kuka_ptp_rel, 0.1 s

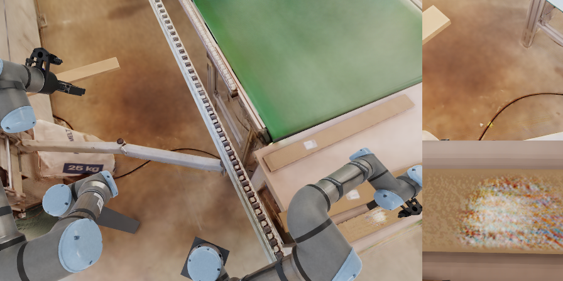R joints -128 -137 -63 -70 81 97, 499 -926 65, -10 -12 -99, -70 71 -1, 87. L joints -45 -52 -110 -85 70 41, 374 361 432, 50 0 -87, 1 -100 0, 88. Camera 44 -314 1187, 38 15 -91, 37 -93 0

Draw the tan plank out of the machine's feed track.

R: PTP_REL {A1 0.00, A2 0.13, A3 -0.27, A4 0.31, A5 0.00, A6 -0.10}
